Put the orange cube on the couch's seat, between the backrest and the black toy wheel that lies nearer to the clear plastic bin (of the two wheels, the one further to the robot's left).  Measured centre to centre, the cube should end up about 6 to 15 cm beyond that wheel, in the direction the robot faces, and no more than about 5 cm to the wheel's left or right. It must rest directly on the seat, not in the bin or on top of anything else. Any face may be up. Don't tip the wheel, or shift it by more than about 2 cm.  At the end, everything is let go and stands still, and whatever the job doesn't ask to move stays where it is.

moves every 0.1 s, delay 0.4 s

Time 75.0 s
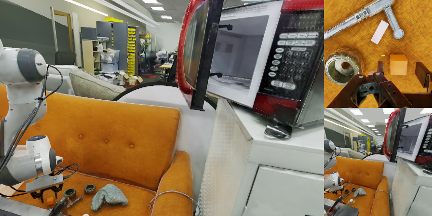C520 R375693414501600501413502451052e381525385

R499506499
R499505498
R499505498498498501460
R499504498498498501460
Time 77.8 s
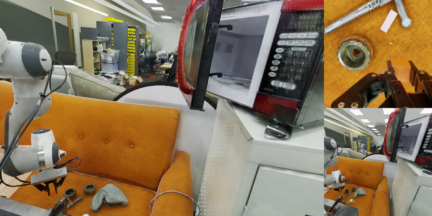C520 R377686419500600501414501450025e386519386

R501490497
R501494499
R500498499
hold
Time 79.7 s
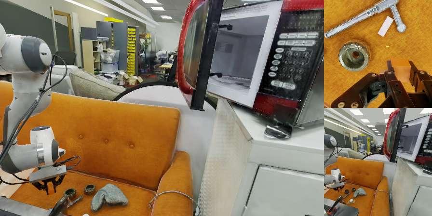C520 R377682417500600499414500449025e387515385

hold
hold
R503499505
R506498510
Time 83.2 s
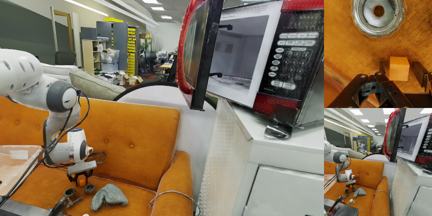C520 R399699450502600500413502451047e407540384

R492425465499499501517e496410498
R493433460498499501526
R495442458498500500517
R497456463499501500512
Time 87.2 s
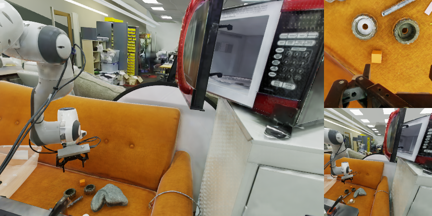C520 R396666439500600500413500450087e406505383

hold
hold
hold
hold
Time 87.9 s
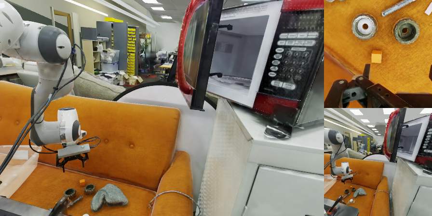C520 R396666439500600500414500450087e406505383

done
